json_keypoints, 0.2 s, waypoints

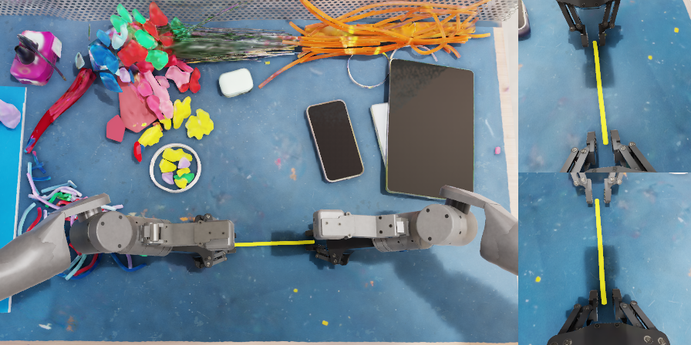R 267 -48 16, -5 70 -71, 100 8 0, 18. L 254 95 17, 5 -69 -72, -100 -7 0, 18. Camera 168 38 1018, 21 1 -98, 6 -100 0
{"right": {"points": [273.3, -132.3, 101.1, 248.0, -49.8, 15.6, 285.8, -46.9, 15.5]}, "left": {"points": [248.2, 178.4, 102.7, 234.6, 93.7, 16.6, 273.0, 96.4, 16.5]}}

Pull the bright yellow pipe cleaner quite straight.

{"right": {"points": [273.3, -137.7, 107.5, 246.6, -55.1, 22.1, 288.3, -52.3, 22.1]}, "left": {"points": [248.2, 183.7, 109.3, 232.6, 98.9, 23.2, 274.6, 101.7, 23.1]}}
